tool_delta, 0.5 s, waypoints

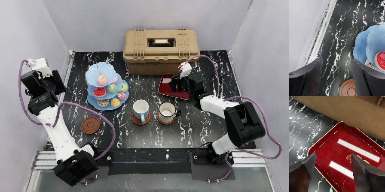R 153 822 583, -45 34 83, 88 2 47, 60. L -427 662 458, -27 48 84, 95 -1 31, 49. Camera 947, -2 86 51, 100 3 0

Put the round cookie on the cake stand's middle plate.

R469549505516500493501 L500500500500500500501
